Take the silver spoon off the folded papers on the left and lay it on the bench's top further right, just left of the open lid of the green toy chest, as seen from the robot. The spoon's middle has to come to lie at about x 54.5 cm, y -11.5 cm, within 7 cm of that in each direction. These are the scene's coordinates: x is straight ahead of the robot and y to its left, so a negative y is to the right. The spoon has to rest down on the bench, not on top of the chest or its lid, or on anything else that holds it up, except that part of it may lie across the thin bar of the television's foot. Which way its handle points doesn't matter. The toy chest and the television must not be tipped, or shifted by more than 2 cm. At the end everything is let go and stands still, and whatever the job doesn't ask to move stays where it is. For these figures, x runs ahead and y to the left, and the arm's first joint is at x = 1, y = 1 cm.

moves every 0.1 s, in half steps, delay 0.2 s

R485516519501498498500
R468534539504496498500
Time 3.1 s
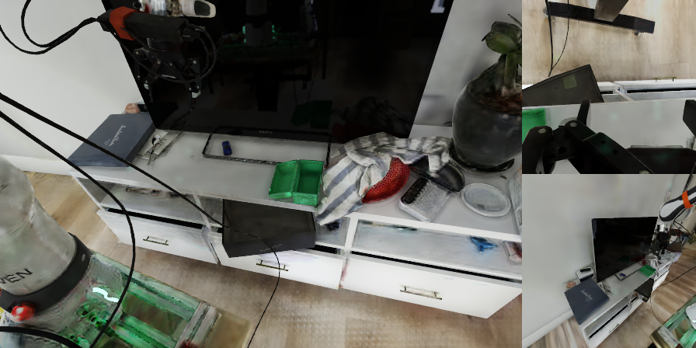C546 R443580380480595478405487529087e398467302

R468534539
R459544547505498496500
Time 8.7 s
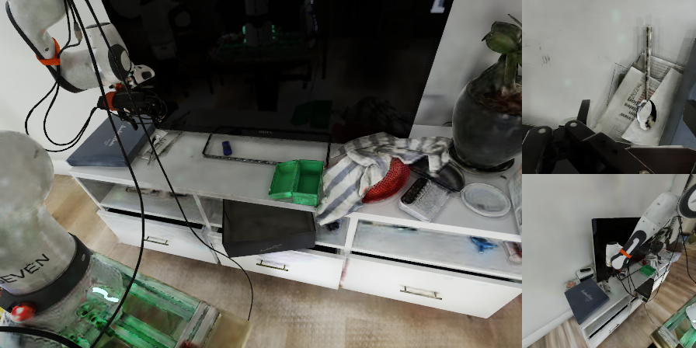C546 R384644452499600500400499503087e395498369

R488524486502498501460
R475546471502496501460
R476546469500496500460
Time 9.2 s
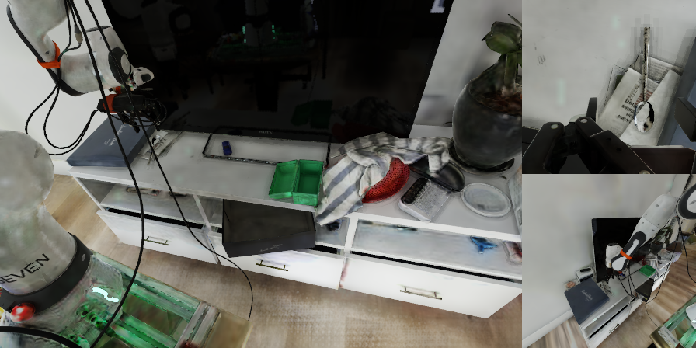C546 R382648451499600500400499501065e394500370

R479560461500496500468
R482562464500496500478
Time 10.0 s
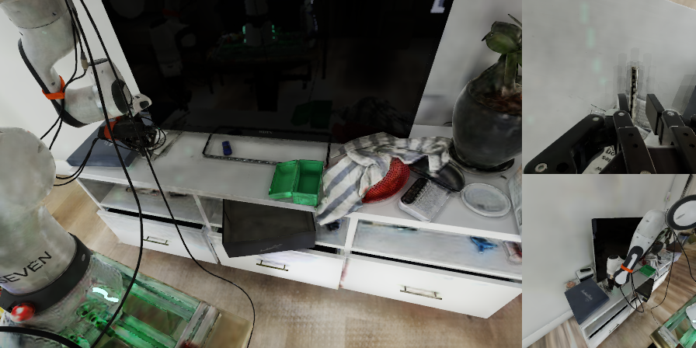C546 R377664443499600500400499498024e390508376

R500520500
R500520500
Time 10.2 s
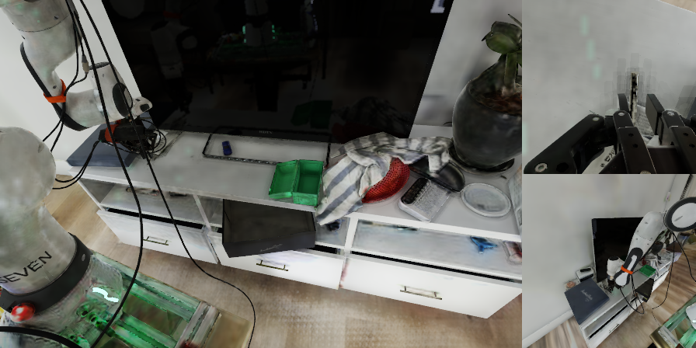C546 R376666443499600500400499498024e390510376

R500522500
R500522500
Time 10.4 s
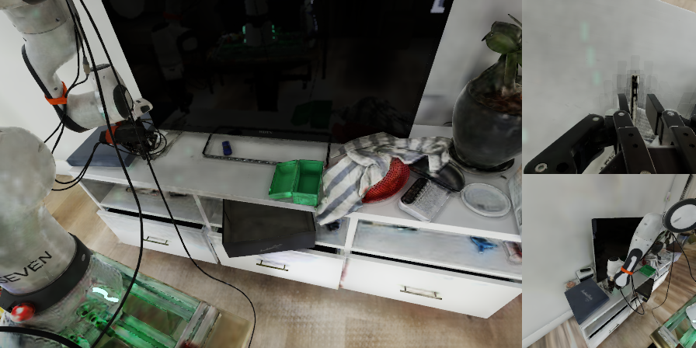C546 R376668443499600500400499498024e390511377

R500520500
R499514502
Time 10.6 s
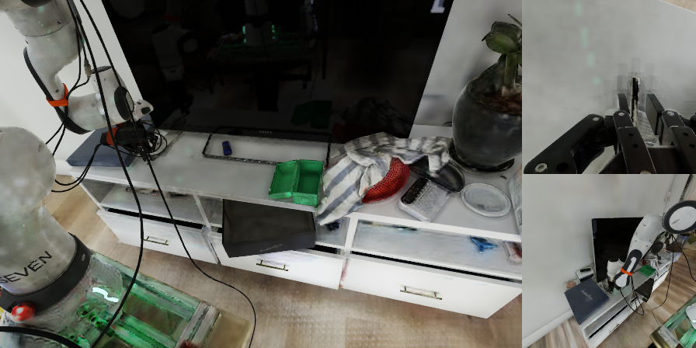C546 R376669442499600500400499498024e390512377

R499508502
hold
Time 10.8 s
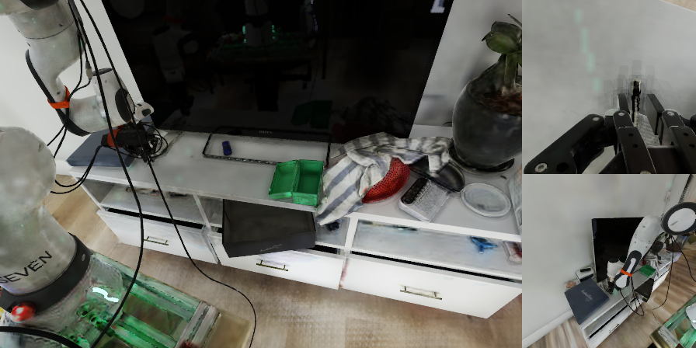C546 R376671442499600500400499498024e389513378

hold
hold
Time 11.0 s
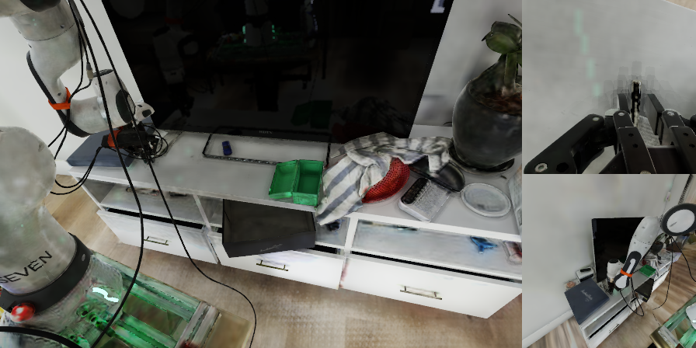C546 R376671442499600500400499498024e389514378

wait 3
R501500498500498500476
R501500498500498500476
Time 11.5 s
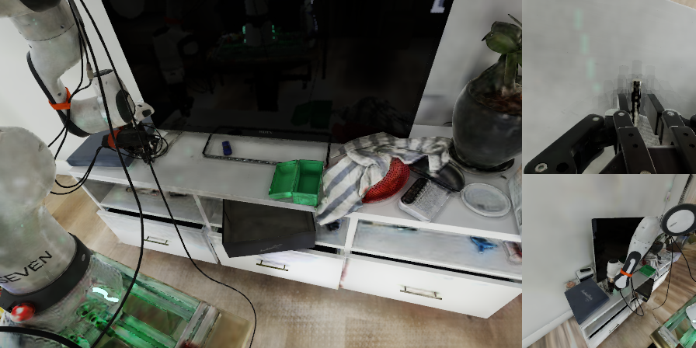C546 R376671443499600500400499498024e389514378

R501500498500498500479
R500500500500500500488
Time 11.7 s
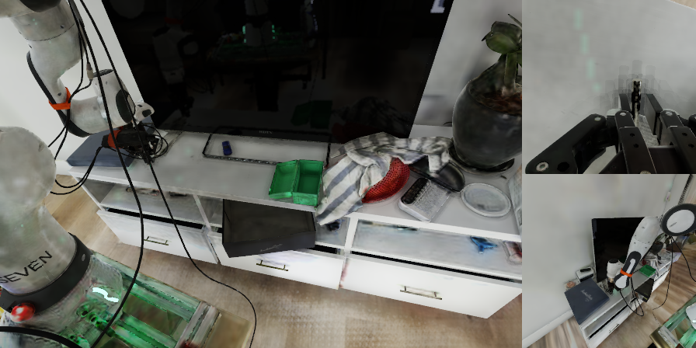C546 R376671443499600501400499497011e389514378

R500500500500500500492
R500500500500500500492
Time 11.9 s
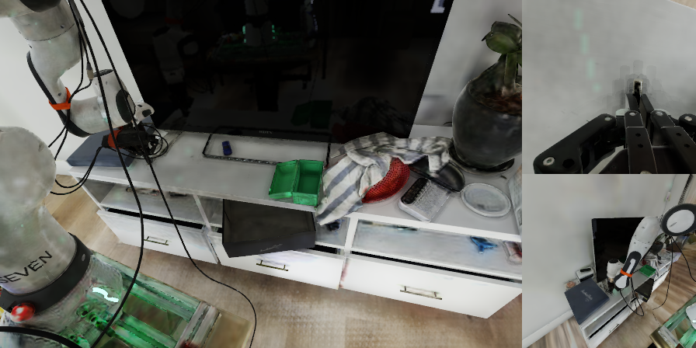C546 R376671443499600501400499497007e389514378

R500500500500500500493
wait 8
R503482492
R508462483
R527440468
R546418452
R568420441497506500493
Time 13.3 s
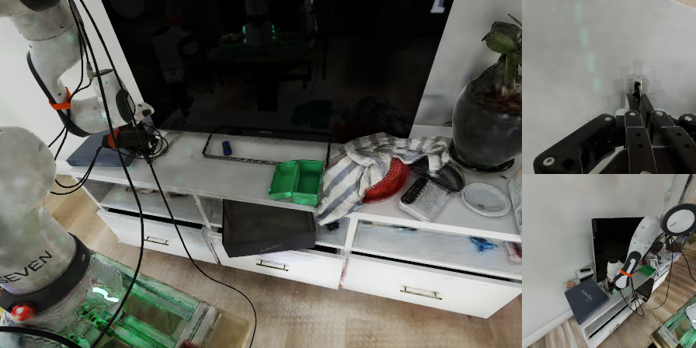C546 R377670443500600501400500497007e389512378

R584428436496512502493
R591442434498516503493
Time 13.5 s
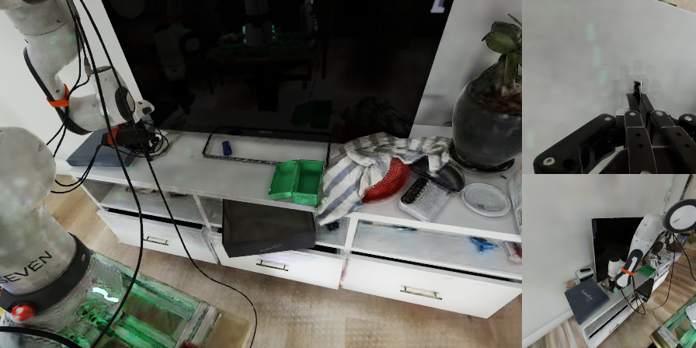C546 R381666440500600501400500499007e391508376

R566458447498512503493
R563468450498516503493
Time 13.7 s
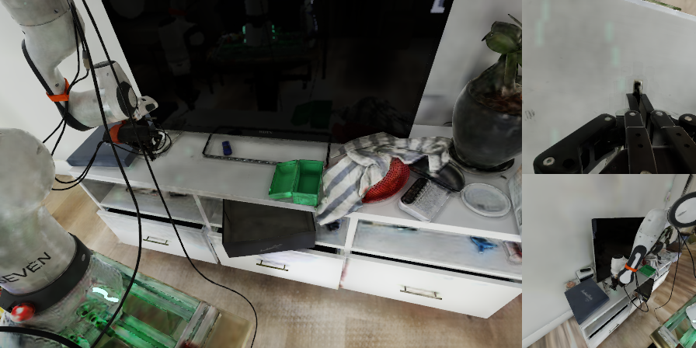C546 R388662437500600500400500504007e394504373

R564476453498520503493
R575478451499526504493
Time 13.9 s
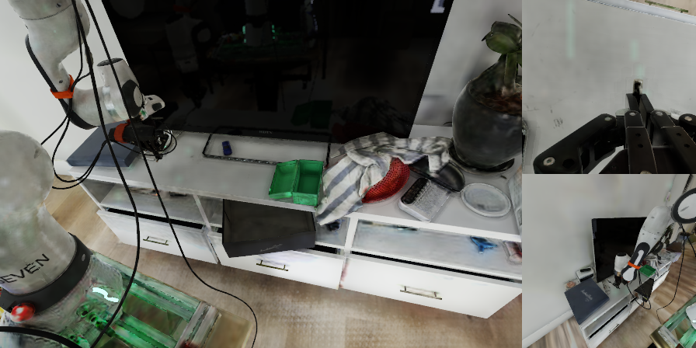C546 R393661434500600500400500508007e397502372

R558480461499520504493
R563480460499522504493
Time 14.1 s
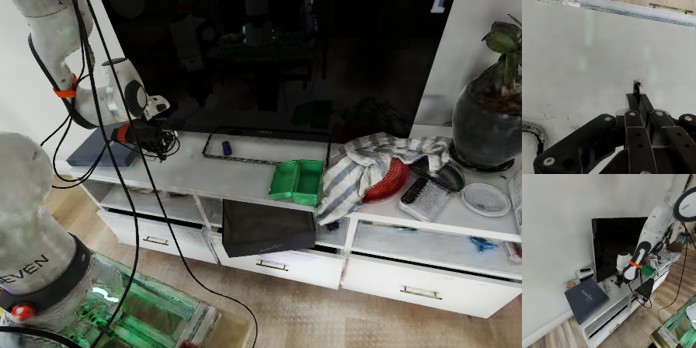C546 R398661432500600499401500514007e399501371

R567478458499526504493
R577478455499530504493
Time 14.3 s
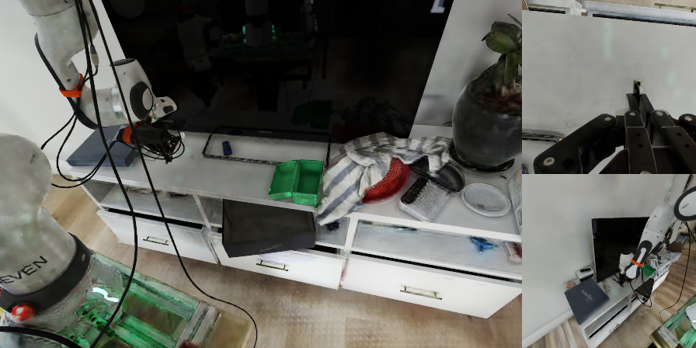C546 R403661429500600499402500520007e402500371

R558478464500522503493
R562478462500522503493
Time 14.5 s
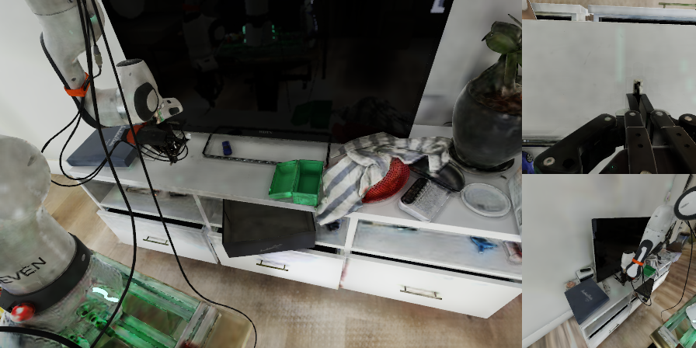C546 R409661427499600499404500527007e404500370

R563480460500526503493
R574480456498530503493
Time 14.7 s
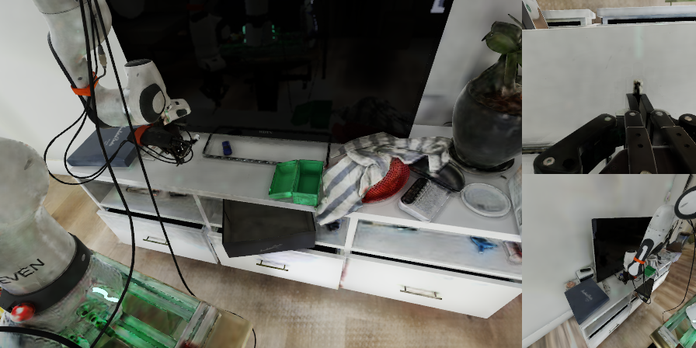C546 R414661425499600499405500532007e407499369

R555480464498524503493
R560480465499524504493
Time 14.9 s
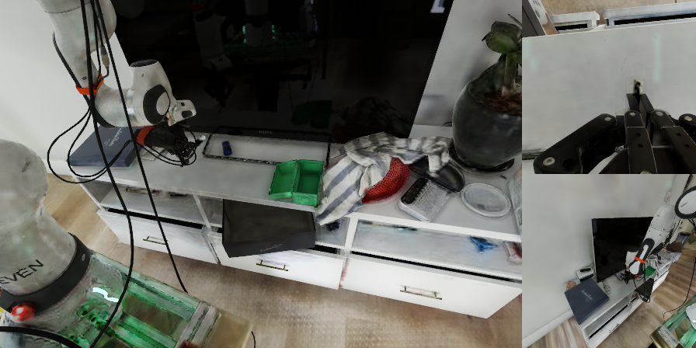C546 R420661423499600499408500539007e409499369

R562480462499526504493
R571480456499530504493
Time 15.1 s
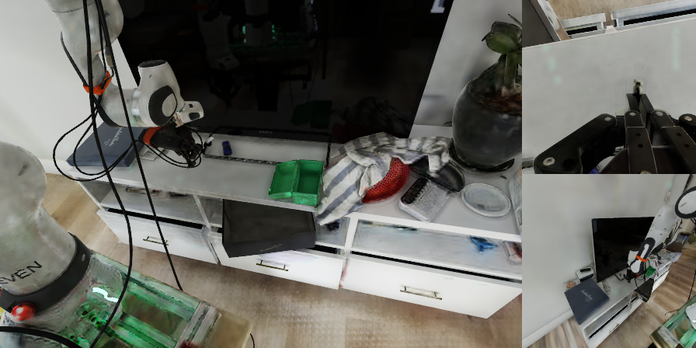C546 R425661421499600498410500544007e411499368

R554480463500524503493
R558480464500524503492
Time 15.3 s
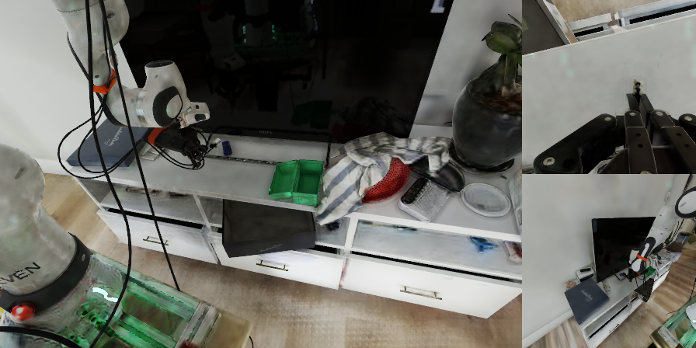C546 R431661419499600498414500551007e414498367

R561480463500526503492
R570480461499530504492
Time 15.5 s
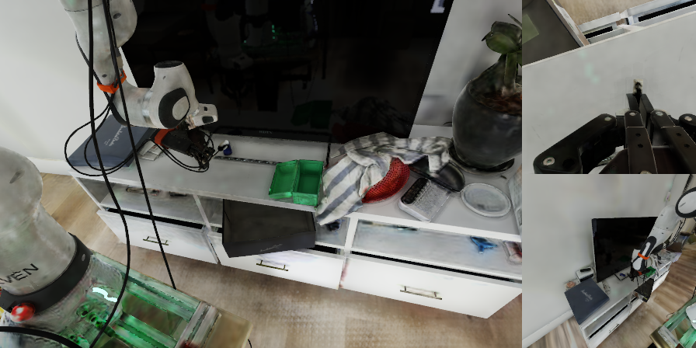C546 R435661417499600498416500555007e416498366

R554482466499524504492
R557484465499524504492
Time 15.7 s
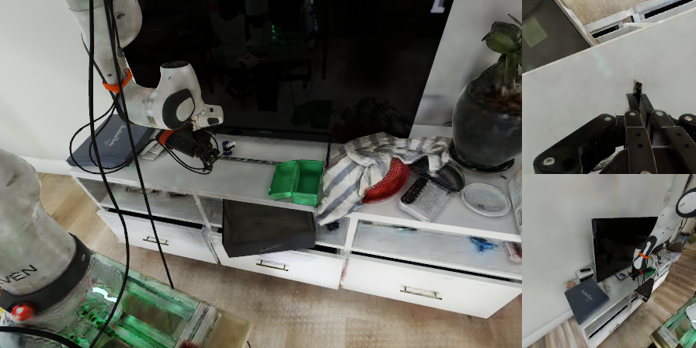C546 R440661415499600498420500560007e418498366

R560488465499526504492
R569490462498530503492
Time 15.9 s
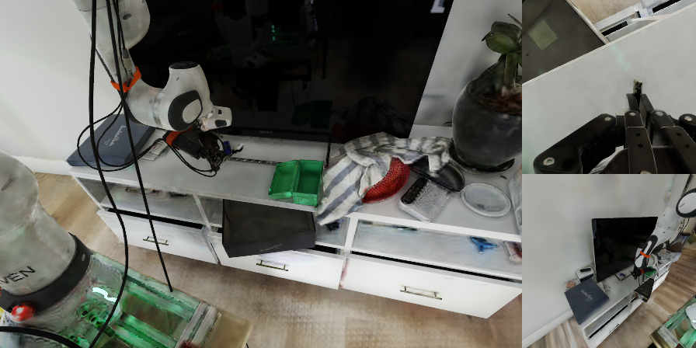C546 R447660412498600498425500566007e421498364

R551490469498524503492
R549506472498516506492
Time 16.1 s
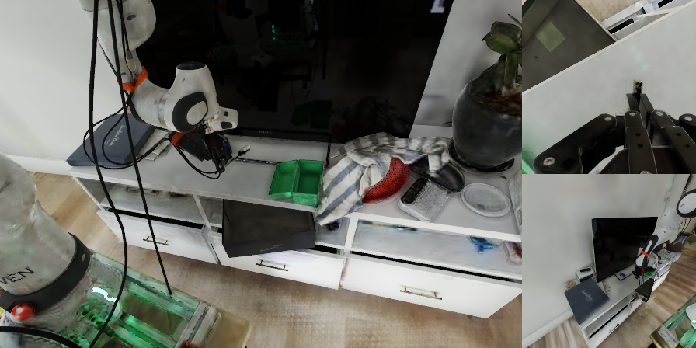C546 R450660411498600498428500570007e423498364

R541518479498510506492
R542528482498506506492
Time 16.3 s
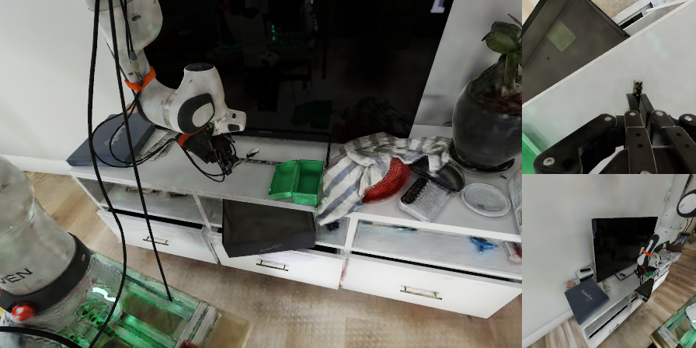C546 R457660407499600498433501574007e425498363

R539532485498502506492
R526524492500500507492
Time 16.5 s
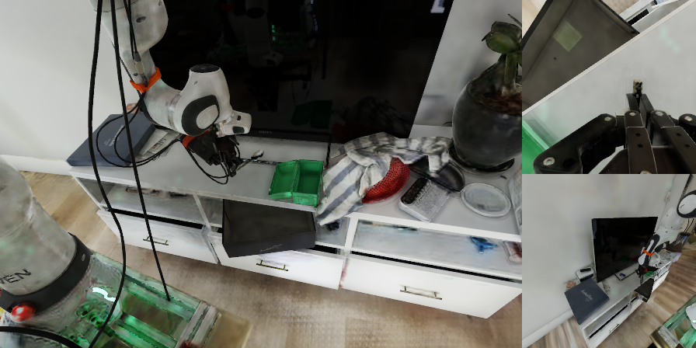C546 R460662405499600498435501576007e428499362

R514526498501498506492
R506526502501498506492
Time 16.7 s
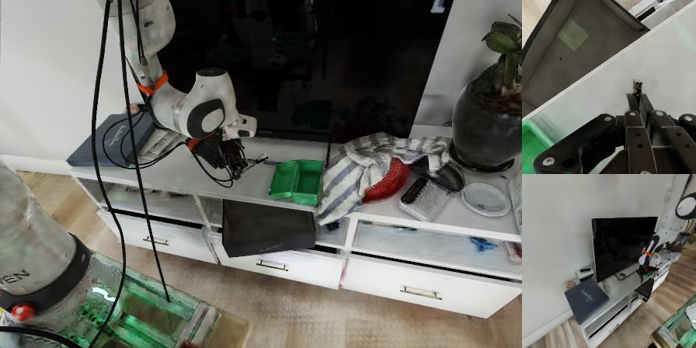C546 R463664404499600497436501577007e430501363

R501526506
R500526507
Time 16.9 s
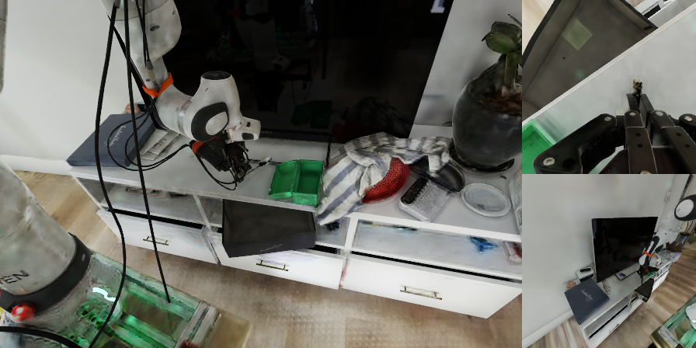C546 R464666403498600497436501577007e431503363

R502524507
R504522505504498505492
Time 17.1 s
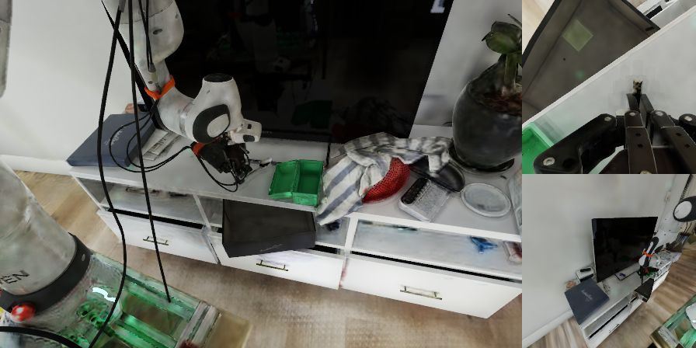C546 R464667403498600496436502577007e431504364

R504522505504498505492
R504520505
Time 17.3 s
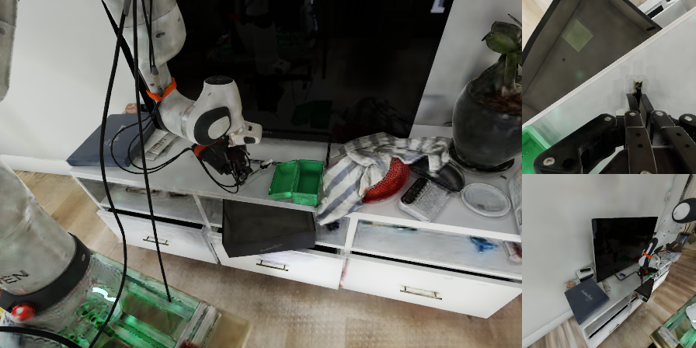C546 R465669403498600496436502577007e432505365

R501514506
R500508507
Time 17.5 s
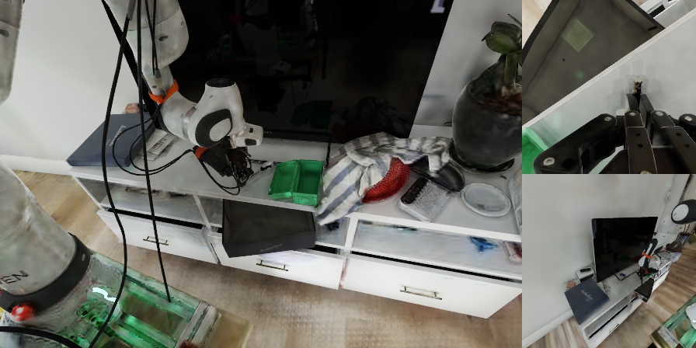C546 R465671403498600496436502577007e433507365

R497502508
R497500508
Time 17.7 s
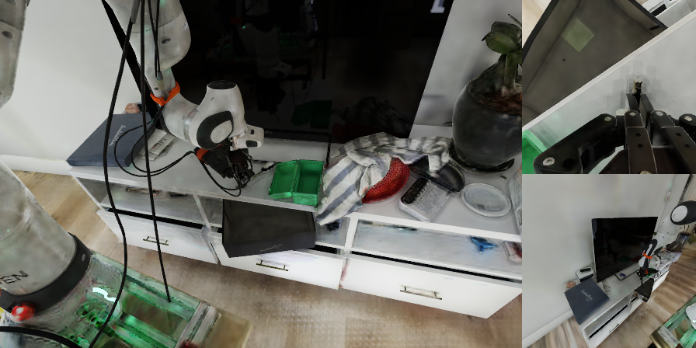C546 R465671403498600496436502577007e433507365

R495500506
R495500506
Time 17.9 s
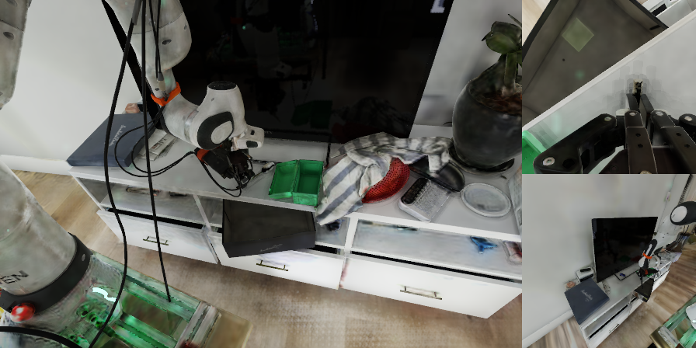C546 R465672403498600496436501577007e434508365

R496500505
hold
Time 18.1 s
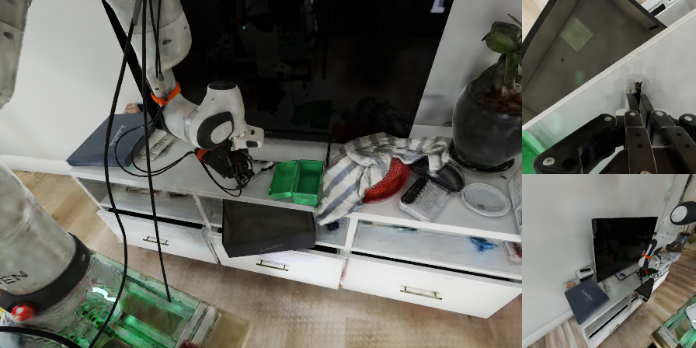C546 R465672403497600497435500576007e434508365

hold
hold
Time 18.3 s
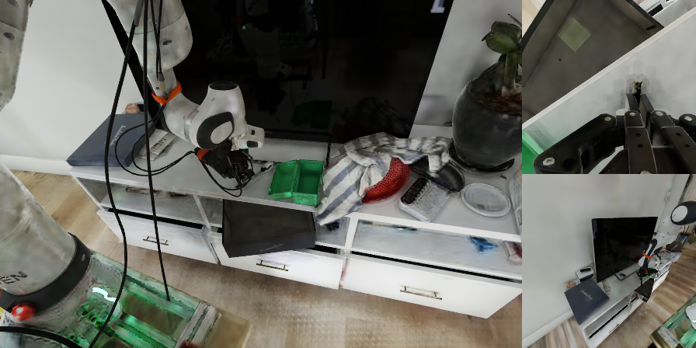C546 R465672404496600498435499576007e434508365

hold
hold
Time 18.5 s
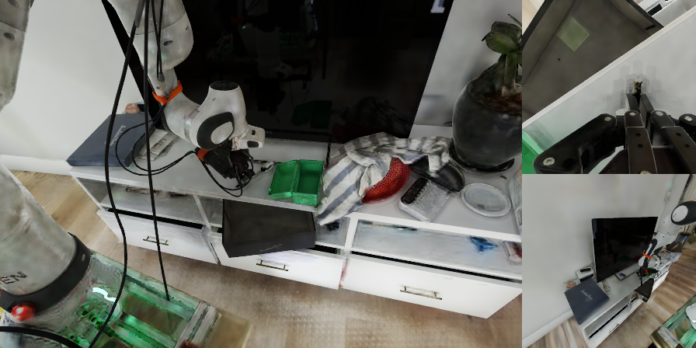C546 R465672404496600498435499576007e435508365

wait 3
R501502498
R500506500
R500510500
R502512501
R502514501
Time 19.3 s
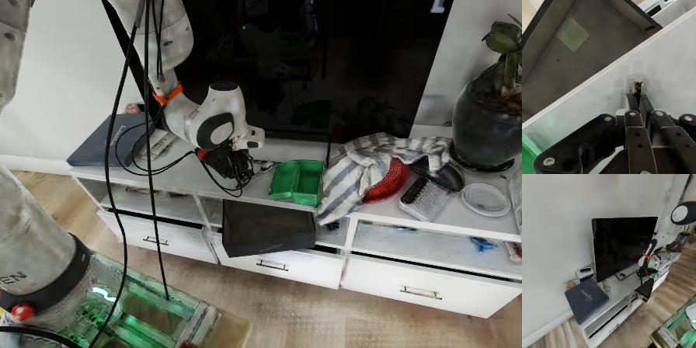C546 R465672404496600498435499576007e435508365

R502514501
R502512501
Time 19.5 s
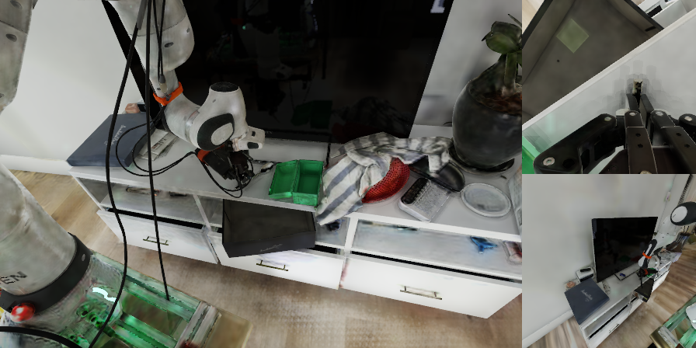C546 R465673404496600498435499576007e435509365

R502512501
R500500500
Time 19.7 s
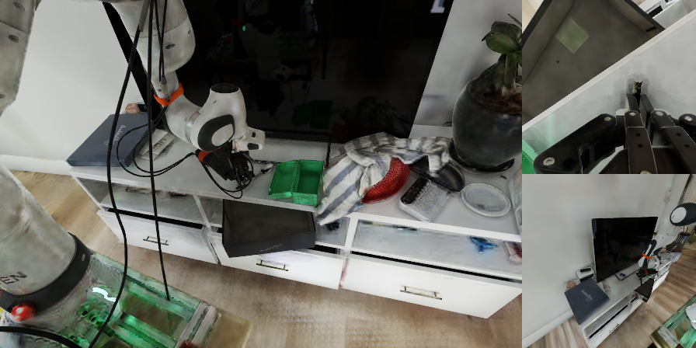C546 R465674404495600497435499576007e435509365

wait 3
R500500500500500500518
R500500500500500500518
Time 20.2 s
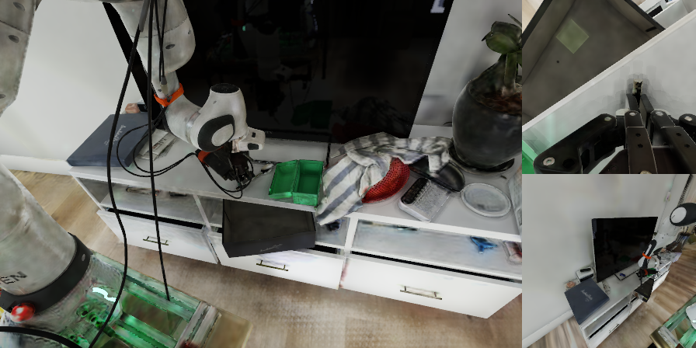C546 R465674404495600497435499576007e435509365

R500500500500500500518
R498500499500500500510
